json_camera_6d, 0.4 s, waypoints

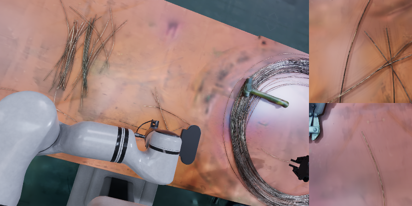R 526 229 706, -2 3 100, -37 93 -4, 13. L -12 102 662, -8 4 100, -25 97 -6, 13. Camera 709, 15 -3 -99
{"right": {"position": [0.526, 0.229, 0.706], "rotation": [0.927, 0.375, 0.011, -0.374, 0.927, -0.036], "gripper": 0.013}, "left": {"position": [-0.012, 0.102, 0.662], "rotation": [0.965, 0.254, 0.069, -0.249, 0.966, -0.064], "gripper": 0.013}}

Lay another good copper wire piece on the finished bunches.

{"right": {"position": [0.526, 0.229, 0.706], "rotation": [0.927, 0.375, 0.009, -0.375, 0.926, -0.036], "gripper": 0.013}, "left": {"position": [-0.010, 0.104, 0.670], "rotation": [0.964, 0.258, 0.067, -0.254, 0.965, -0.065], "gripper": 0.013}}
